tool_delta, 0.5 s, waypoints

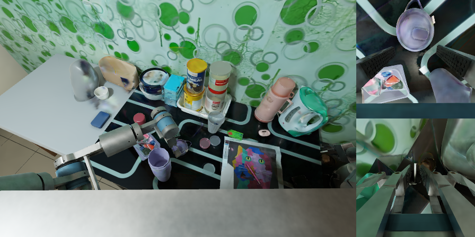R 831 865 372, 42 83 37, 24 30 -92, 22. L -29 842 379, 12 99 6, 50 0 -87, 92. Base. Camera 1006, 0 82 57, 100 0 0

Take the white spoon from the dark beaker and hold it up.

R496499505500500500501 L501500500501500500501 B500500500
